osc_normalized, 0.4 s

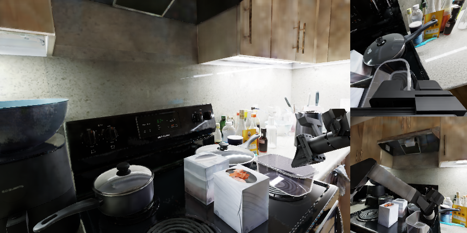R 336 -406 63, 82 -17 -55, -36 -89 -27, 5. Camera 205 351 372, 70 -70 -15, -71 -70 -5

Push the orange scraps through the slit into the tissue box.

[-0.003, 0.003, 0.000, 0.000, 0.002, -0.019, -0.14]
